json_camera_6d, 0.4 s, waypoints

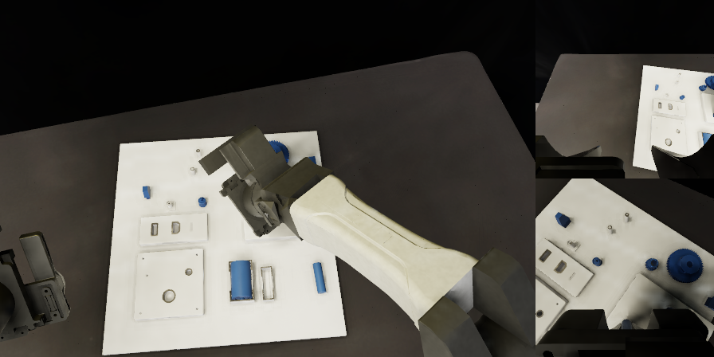R -10 71 758, -29 8 95, 76 -58 28, 13. L -289 137 541, -18 -30 94, 97 -21 12, 74. Camera 754, -1 -45 -89
{"right": {"position": [-0.010, 0.071, 0.758], "rotation": [-0.577, -0.809, -0.108, 0.764, -0.582, 0.277], "gripper": 0.013}, "left": {"position": [-0.289, 0.137, 0.541], "rotation": [-0.164, -0.930, -0.329, 0.969, -0.214, 0.121], "gripper": 0.074}}

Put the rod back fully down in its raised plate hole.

{"right": {"position": [-0.009, 0.071, 0.754], "rotation": [-0.568, -0.815, -0.117, 0.770, -0.576, 0.275], "gripper": 0.045}, "left": {"position": [-0.289, 0.137, 0.541], "rotation": [-0.165, -0.930, -0.328, 0.969, -0.215, 0.120], "gripper": 0.074}}
